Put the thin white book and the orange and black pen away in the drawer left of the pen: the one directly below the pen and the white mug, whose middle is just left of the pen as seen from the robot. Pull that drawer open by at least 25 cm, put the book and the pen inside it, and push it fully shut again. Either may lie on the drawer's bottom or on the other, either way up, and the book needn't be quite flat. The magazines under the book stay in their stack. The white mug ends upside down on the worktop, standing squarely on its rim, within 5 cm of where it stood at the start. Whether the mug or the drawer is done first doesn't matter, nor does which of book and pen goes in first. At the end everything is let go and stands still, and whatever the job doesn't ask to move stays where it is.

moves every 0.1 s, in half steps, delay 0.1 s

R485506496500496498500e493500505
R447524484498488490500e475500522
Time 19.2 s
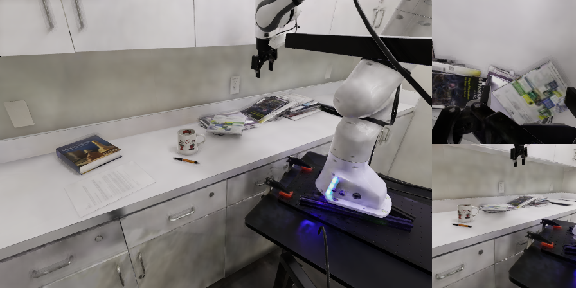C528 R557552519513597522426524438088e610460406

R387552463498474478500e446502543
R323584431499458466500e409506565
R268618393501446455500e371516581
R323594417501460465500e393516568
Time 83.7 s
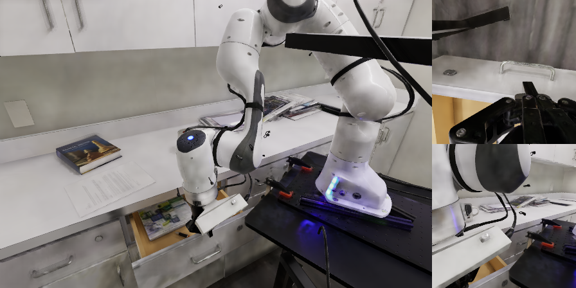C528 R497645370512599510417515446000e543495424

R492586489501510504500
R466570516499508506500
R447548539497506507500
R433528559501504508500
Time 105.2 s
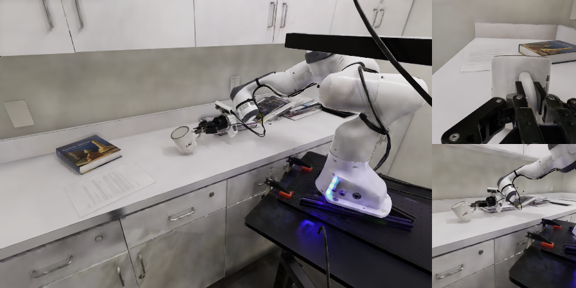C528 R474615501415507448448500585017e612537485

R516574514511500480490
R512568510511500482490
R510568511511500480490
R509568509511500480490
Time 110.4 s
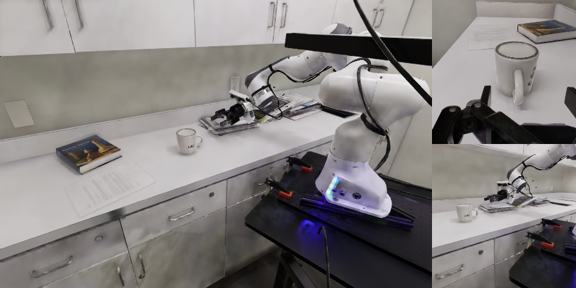C528 R497609515417523449448500585087e621521482

R494502503
R496500503
R499498504
R499498504
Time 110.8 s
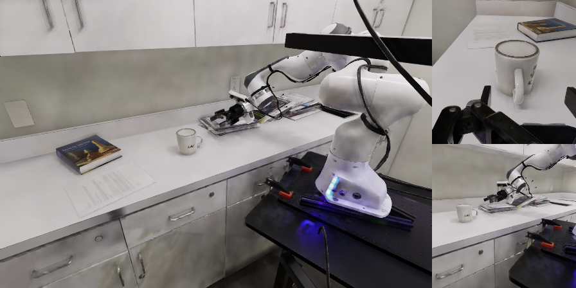C528 R497610514417523449448500585087e621521482

R499498504
R497498505
R497498505
R497498505
R497498505
R499498504
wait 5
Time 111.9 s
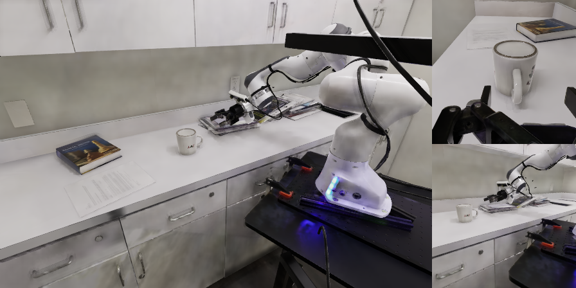C528 R496610515417523450448501586087e621521482

hold
hold
hold
hold
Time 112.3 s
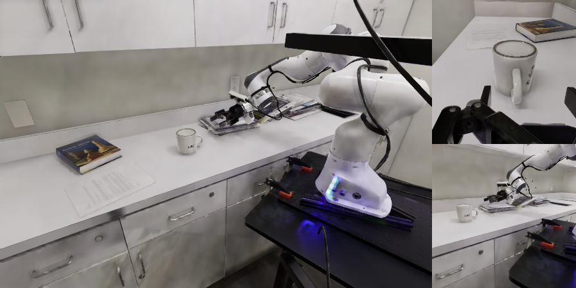C528 R496610515417523450449501586087e621522482

done
